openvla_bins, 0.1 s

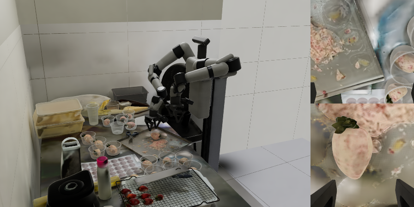R -15 162 1808, -4 95 32, -67 21 -71, 55. L 112 82 1596, -1 94 34, 35 32 -88, 89. Camera 858, 0 -94 -34

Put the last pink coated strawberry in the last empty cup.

131 128 130 130 130 127 155 128 128 128 128 128 128 253
